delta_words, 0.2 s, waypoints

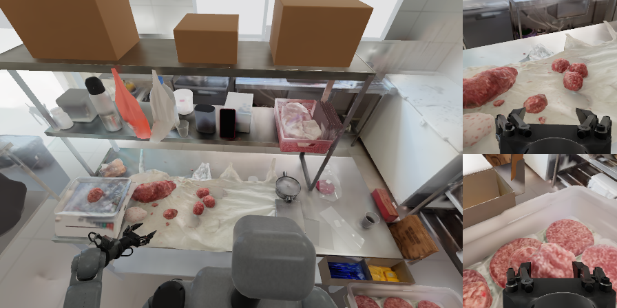R 861 1147 70, 45 76 47, 79 -10 -60, 61. L -385 953 436, 36 56 74, 90 1 -44, 83. Camera 1145, 1 72 70, 100 -1 0

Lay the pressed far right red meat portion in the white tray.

R left 3 down 21 near 54 tipnear 1 cw 3 tipleft 1 close 12 L right 0 tipaway 0 open 1
